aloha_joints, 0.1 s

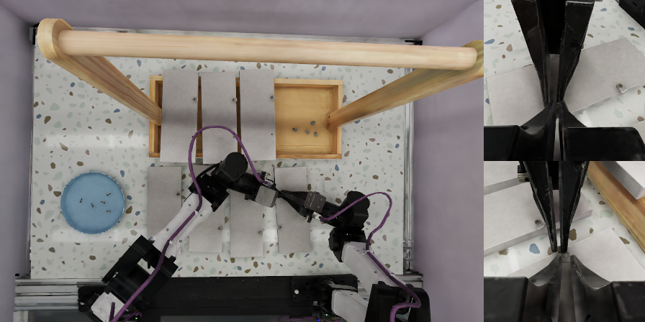R joints -8 98 20 39 -69 -37, 284 -189 35, 39 89 -23, 91 -41 -2, 9. L joints -43 135 83 25 65 23, 286 -167 51, -35 -92 -18, -94 35 5, 5. Camera 378 -20 900, 1 -6 -100, -2 -100 5
[-0.750, 2.365, 1.455, 0.430, 1.142, 0.395, 0.05, -0.136, 1.707, 0.344, 0.673, -1.205, -0.637, 0.10]

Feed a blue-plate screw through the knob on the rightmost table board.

[-0.751, 2.365, 1.462, 0.425, 1.111, 0.401, 0.00, -0.136, 1.708, 0.344, 0.673, -1.205, -0.637, 0.05]
